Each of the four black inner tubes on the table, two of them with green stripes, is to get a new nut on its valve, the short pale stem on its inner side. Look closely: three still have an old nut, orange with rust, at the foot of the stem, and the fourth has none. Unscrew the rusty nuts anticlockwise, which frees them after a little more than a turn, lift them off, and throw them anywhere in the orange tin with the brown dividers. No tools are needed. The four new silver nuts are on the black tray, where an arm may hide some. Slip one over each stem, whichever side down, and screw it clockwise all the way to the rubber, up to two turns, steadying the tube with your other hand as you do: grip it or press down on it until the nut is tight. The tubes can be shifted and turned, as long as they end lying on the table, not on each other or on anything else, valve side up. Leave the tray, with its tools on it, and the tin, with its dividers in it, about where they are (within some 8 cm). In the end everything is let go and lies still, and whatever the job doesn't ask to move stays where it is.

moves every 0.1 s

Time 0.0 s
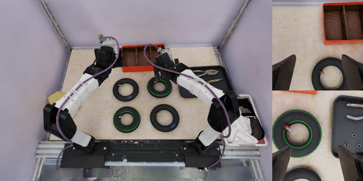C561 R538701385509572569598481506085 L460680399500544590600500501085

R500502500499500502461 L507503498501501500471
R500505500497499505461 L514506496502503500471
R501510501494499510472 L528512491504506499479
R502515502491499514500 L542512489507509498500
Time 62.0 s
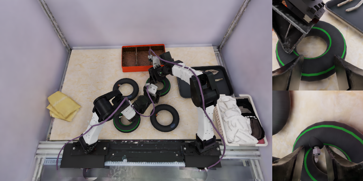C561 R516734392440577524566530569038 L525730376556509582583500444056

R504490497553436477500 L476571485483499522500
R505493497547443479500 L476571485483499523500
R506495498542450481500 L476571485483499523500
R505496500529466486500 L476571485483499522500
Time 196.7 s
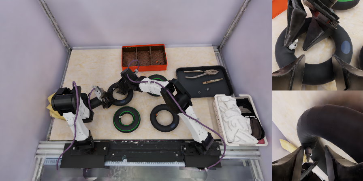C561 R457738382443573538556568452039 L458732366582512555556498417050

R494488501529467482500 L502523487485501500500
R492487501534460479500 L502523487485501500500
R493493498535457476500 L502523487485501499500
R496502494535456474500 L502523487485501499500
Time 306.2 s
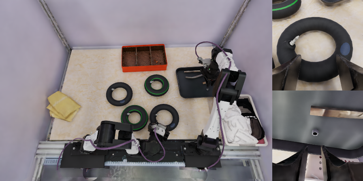C561 R608734383500600498595501530025 L530732320548510587588499452065

R500497501 L476551495499506525500
R500498501 L476551495499506525500
R500498501 L476550496499506525500
R500498501 L476550495499506525500
R500498501 L476551496499506525500
R500498501 L476551495499506525500
R500498501 L476550495499506525500
R500498501 L476550496499506525500
R500498501 L476551496499506525500
R500498501 L476551495499506525500
R500498501 L476551496499506525500
R500498501 L476551495499506525500
R500498501 L476550496499506525500
R499498501 L476550496499506525500
R500498501 L476551495499506525500
R500505501500505500500 L476551496499506525500
R501511501500510500500 L476551496499506525500
R502517501500514500500 L476551496499506525500
R502522500500516500500 L476551495499506525500
R502524499499515500500 L476550495499506525500
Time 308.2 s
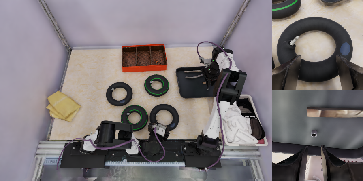C561 R609735384500600499598500522025 L530732320548510587588499452065

R500525498498511501500 L476550496499506525500
R499524499498508501500 L476551496499506525500
R499524498497505501500 L476551495499506525500
R498526496497504501500 L476551495499506525500
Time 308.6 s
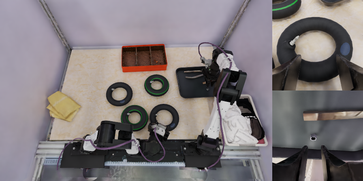C561 R609737384501600501599499517025 L530732320548510587588499452065

R499526496496504501500 L476550495499506525500
R498526496496504501500 L476550496499506525500
R499523497497503501500 L476550496499506525500
R499522497497503501500 L476551496499506525500
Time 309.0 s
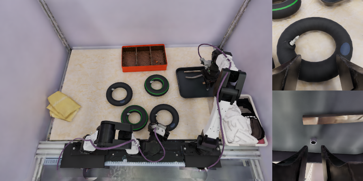C561 R609739384501600501599499517025 L530732320548510587588499452065

R499521496497503501500 L476551495499506525500
R499519496497503501500 L476551495499506525500
R499519496496503501500 L476551496499506525500
R498518495496503501500 L476551495499506525500
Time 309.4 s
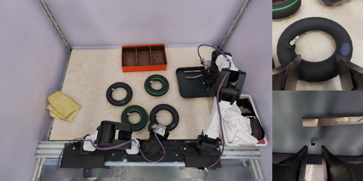C561 R609740384501600501599499517025 L530732320548510587588499452065

R498517495496503501500 L476551495499506525500
R498517495496503501500 L476550496499506525500
R498515495496503501500 L476550496499506525500
R499511496497502501500 L476550496499506525500
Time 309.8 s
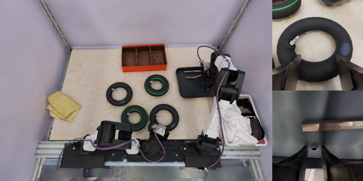C561 R609744383500600498599500515025 L530732320548510587588499452065

R500504498 L476551495499506525500
L476551495499506525500
L476550495499506525500
R500500500500500500475 L476550496499506525500
